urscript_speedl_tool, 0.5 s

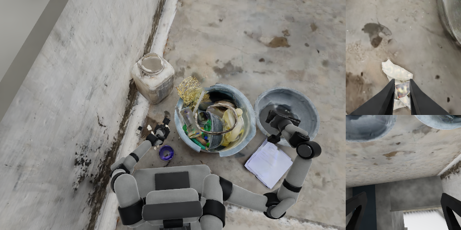R 511 881 337, 18 64 75, -93 -13 34, 89. L -57 1333 418, 31 76 58, 86 4 -51, 18. Camera 1404, -1 93 36, 100 1 0

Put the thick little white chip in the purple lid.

speedl(in_tool([0.000, 0.000, 0.000, 0.00, 0.00, 0.00]), a=5) # right
rq_move(1) # right
speedl(in_tool([-0.085, -0.007, -0.082, -0.07, -0.22, 0.27]), a=5) # left
rq_move(212) # left
